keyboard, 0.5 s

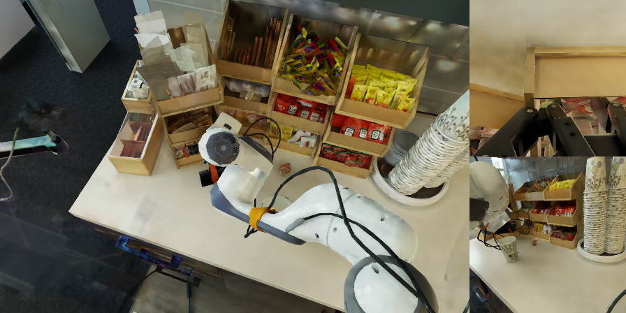R -90 802 529, -17 81 57, -96 0 -29, 36. Camera 841, -1 86 52, 100 1 0

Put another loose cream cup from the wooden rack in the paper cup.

> a1 x1
